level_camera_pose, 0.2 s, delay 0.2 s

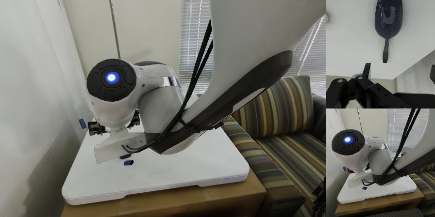R -168 328 428, -27 74 61, -93 -2 -37, 87. Camera 436, -1 50 86, 100 2 0
R458582357473574561407498463087

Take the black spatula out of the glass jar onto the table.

R463579354476576561407500463088
